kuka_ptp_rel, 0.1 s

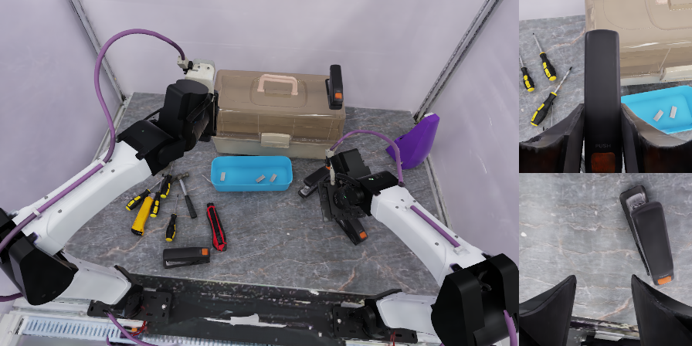R joints 23 76 54 -46 5 10, 247 -205 113, 38 7 -92, 21 -98 1, 54. L joints -34 80 80 -25 -30 -10, 384 141 319, 92 -3 -39, -5 -100 -5, 29. Camera -127 -19 854, 55 3 -83, 7 -100 1

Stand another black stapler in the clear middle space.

R: PTP_REL {A1 -1.34, A2 -1.46, A3 -1.13, A4 0.72, A5 -0.87, A6 -2.39}
R: GRIP(53.9)
L: PTP_REL {A1 1.35, A2 2.39, A3 2.27, A4 0.43, A5 0.89, A6 0.51}
L: GRIP(0.0)
